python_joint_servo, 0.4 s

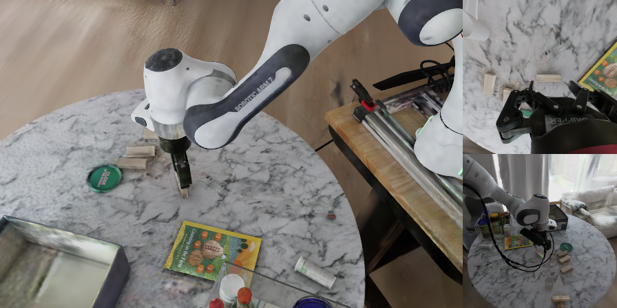R joints -8 40 -12 -95 13 135 -20, 650 -216 59, 0 1 -100, 13 99 1, 88. Camera 801 377 871, -28 -57 -78, -90 43 0
arm.servo_j([-0.141, 0.693, -0.210, -1.652, 0.225, 2.353, -0.343])
arm.gripper.move(0.088)

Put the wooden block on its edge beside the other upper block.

arm.servo_j([-0.134, 0.725, -0.215, -1.641, 0.224, 2.372, -0.327])
